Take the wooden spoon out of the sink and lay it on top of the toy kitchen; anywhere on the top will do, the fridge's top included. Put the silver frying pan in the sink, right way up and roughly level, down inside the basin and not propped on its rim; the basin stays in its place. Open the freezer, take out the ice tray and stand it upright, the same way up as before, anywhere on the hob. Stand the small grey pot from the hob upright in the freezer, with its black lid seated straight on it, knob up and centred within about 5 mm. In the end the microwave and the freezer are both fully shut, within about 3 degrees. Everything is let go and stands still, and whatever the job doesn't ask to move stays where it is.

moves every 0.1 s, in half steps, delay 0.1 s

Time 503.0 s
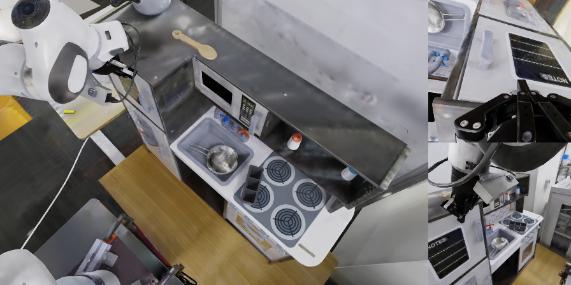C563 R435657383515591538411496545000e396577244

R457470464499500502540
R437452440500500500540
R425436415498500499540
R441446419498500496540
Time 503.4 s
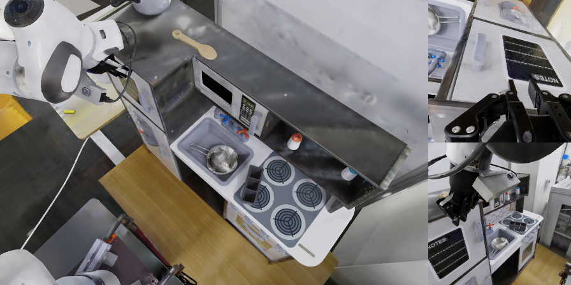C563 R429653381512591539411493544037e393578241

R466464433499502494540
R487484452498502496540
R498500467498502499528
R499504477497502501516
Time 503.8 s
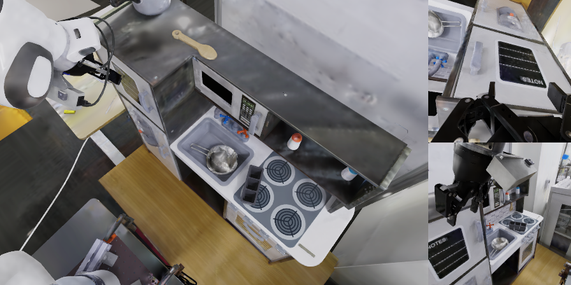C563 R425648375515591540410495544080e387579234

R498502482
R496498485
R495496487
R495494489
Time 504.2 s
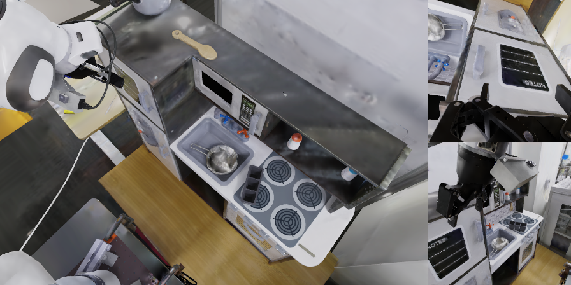C563 R425649373514591538411495545090e387579233

R497496493
R498498496
hold
hold
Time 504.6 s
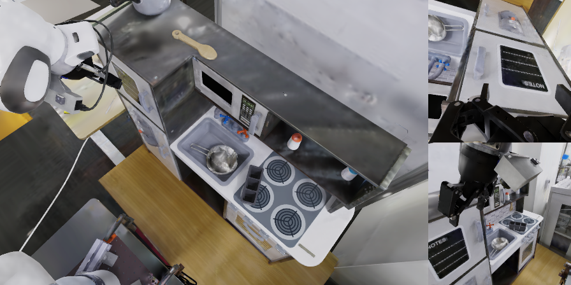C563 R424648372515591539411496545090e386579231

hold
hold
hold
hold
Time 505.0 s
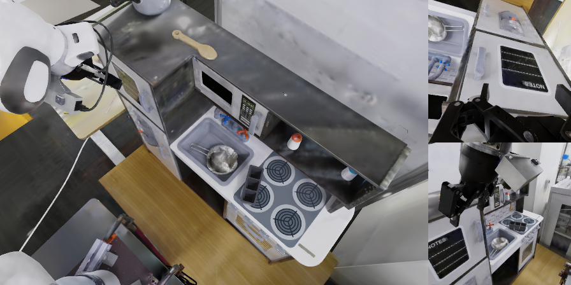C563 R424649372515591538411496545090e386579231

hold
hold
hold
hold
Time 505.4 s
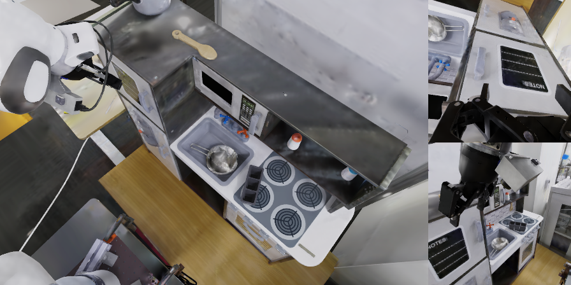C563 R424649372515591538411496545090e386579231

hold
hold
hold
hold
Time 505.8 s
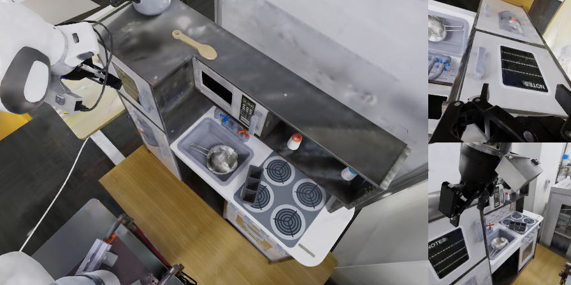C563 R424649372515591538411496545090e386579231

done
